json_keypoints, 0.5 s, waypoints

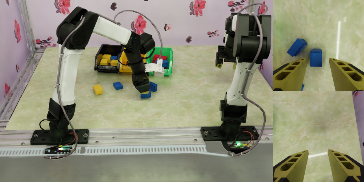R 290 -357 121, 37 -7 -93, -18 -98 0, 47. L 244 -12 49, 3 -31 -95, -100 1 -4, 52. Camera -835 50 748, 83 -2 -55, -2 -100 0
{"right": {"points": [245.8, -348.6, 232.0, 295.9, -323.8, 120.6, 284.1, -390.0, 120.8]}, "left": {"points": [240.5, 25.0, 162.9, 208.3, -11.2, 47.4, 280.1, -12.2, 50.0]}}

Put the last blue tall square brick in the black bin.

{"right": {"points": [245.9, -348.6, 232.0, 296.1, -323.5, 120.6, 284.1, -390.3, 120.8]}, "left": {"points": [248.5, 20.4, 138.6, 211.9, -18.9, 25.3, 284.8, -20.4, 25.7]}}
